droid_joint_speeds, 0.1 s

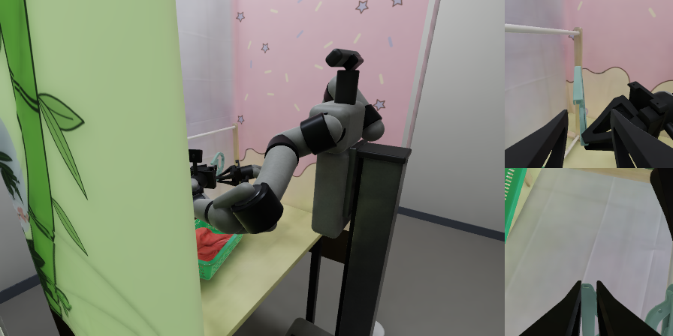R joints -44 34 -90 -113 -54 40 6, 410 100 296, 72 66 -19, 0 28 96, 12. L joints 28 80 13 -129 71 -22 -52, 393 160 365, 36 -92 14, -93 -36 5, 36. Camera -285 817 703, 56 -75 -34, -80 -60 0

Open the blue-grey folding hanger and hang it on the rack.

[0.07, -0.03, 0.07, 0.02, 0.00, -0.02, 0.09, 1.00, -0.08, -0.15, -0.16, -0.01, -0.02, 0.05, 0.01, 0.59]
